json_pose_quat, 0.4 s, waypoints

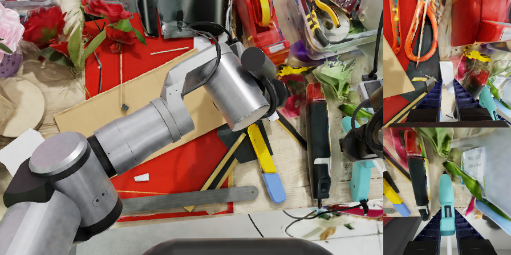R 271 -318 68, 0 0 -100, 11 -99 0, 26. L 370 -146 24, 11 -33 -94, 30 -89 34, 28. Camera 170 4 1009, 16 0 -99, -1 -100 0
{"right": {"position": [0.271, -0.318, 0.068], "rotation": [0.000, 0.998, 0.055, 0.001], "gripper": 0.026}, "left": {"position": [0.370, -0.146, 0.024], "rotation": [0.172, 0.972, 0.159, 0.029], "gripper": 0.028}}

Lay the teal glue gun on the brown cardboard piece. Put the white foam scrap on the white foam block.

{"right": {"rotation": [0.001, 0.999, 0.055, 0.000], "gripper": 0.006}, "left": {"position": [0.369, -0.145, 0.031], "rotation": [0.172, 0.972, 0.158, 0.029], "gripper": 0.024}}
